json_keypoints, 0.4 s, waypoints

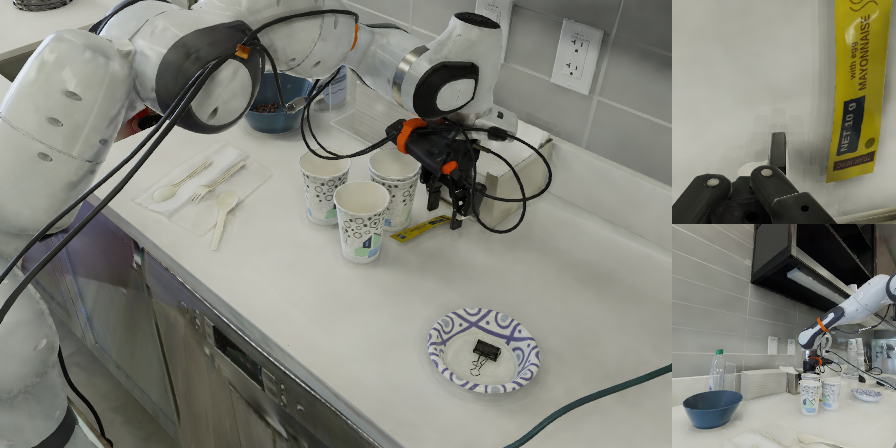R 704 -87 22, -7 0 -100, 21 98 -1, 59. Camera -94 -645 782, 54 56 -63, 72 -70 -1
{"arm": {"points": [712.6, -87.0, 141.7, 695.6, -125.2, 22.5, 711.9, -48.0, 21.5]}}

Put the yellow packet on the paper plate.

{"arm": {"points": [707.9, -87.2, 124.3, 691.4, -124.1, 4.6, 707.4, -47.2, 4.5]}}
